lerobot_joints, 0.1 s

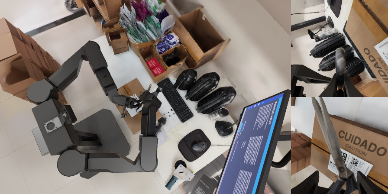R joints -83 30 78 -88 -115 -37 71, 490 -49 256, -8 50 -86, 27 -82 -50, 53. L joints 85 -20 -103 112 1 -16 -51, 439 -72 234, 70 -56 -44, -17 47 -86, 10. Camera 347 -304 1331, 13 23 -96, 87 -50 0
{"right_j1.pos": -82.7, "right_j2.pos": 29.5, "right_j3.pos": 78.3, "right_j4.pos": -87.7, "right_j5.pos": -115.4, "right_j6.pos": -37.3, "right_j7.pos": 70.6, "right_grip.pos": 53, "left_j1.pos": 85.1, "left_j2.pos": -20.3, "left_j3.pos": -103.3, "left_j4.pos": 111.8, "left_j5.pos": 1.3, "left_j6.pos": -16.0, "left_j7.pos": -50.6, "left_grip.pos": 10}

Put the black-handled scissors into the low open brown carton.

{"right_j1.pos": -82.7, "right_j2.pos": 29.5, "right_j3.pos": 78.3, "right_j4.pos": -87.7, "right_j5.pos": -115.4, "right_j6.pos": -37.3, "right_j7.pos": 70.6, "right_grip.pos": 55, "left_j1.pos": 85.7, "left_j2.pos": -20.9, "left_j3.pos": -102.9, "left_j4.pos": 111.9, "left_j5.pos": 1.3, "left_j6.pos": -16.0, "left_j7.pos": -51.1, "left_grip.pos": 0}
